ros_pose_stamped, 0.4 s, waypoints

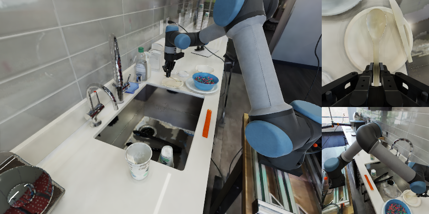R 625 -397 58, -1 1 -100, 22 97 1, 10. Camera 306 551 532, 28 -74 -61, -92 -39 5
pose: {position: {x: 0.6253, y: -0.3972, z: 0.0583}, orientation: {x: -0.113, y: -0.994, z: -0.005, w: 0.008}}
gripper: {position: 0.0100}

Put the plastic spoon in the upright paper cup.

pose: {position: {x: 0.6276, y: -0.3988, z: 0.0686}, orientation: {x: -0.113, y: -0.994, z: -0.002, w: 0.003}}
gripper: {position: 0.0005}
